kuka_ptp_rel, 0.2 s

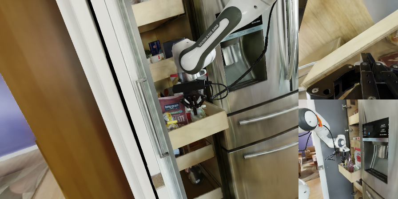R joints -5 4 9 -120 0 125 69, 559 40 74, -1 1 -100, 91 41 0, 0. Camera 87 691 447, 74 -61 -29, -68 -68 -28

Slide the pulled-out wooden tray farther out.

PTP_REL {A1 0.04, A2 2.00, A3 -0.49, A4 0.32, A5 -0.34, A6 1.60, A7 1.40}
GRIP(0.0)
